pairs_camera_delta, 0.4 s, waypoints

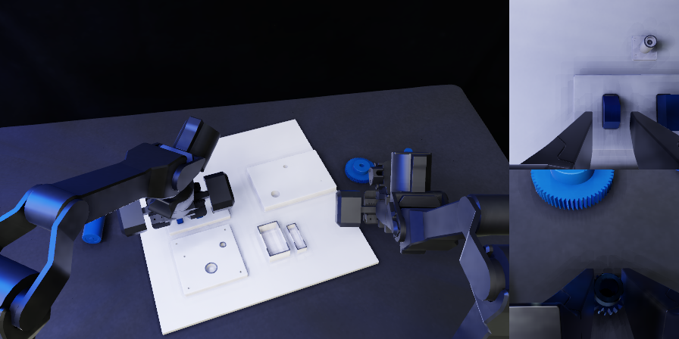R 235 63 878, 1 -8 100, 100 1 -1, 12. L -138 77 837, -13 29 95, 95 -25 21, 20. Camera 734, -1 -65 -76

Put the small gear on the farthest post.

R: position x=-10 y=-32 z=-38 rotation rx=-0.6 ry=-0.3 rz=-0.3 grip=-12 | L: position x=-70 y=-19 z=-22 rotation rx=+0.2 ry=+0.4 rz=-0.4 grip=+1
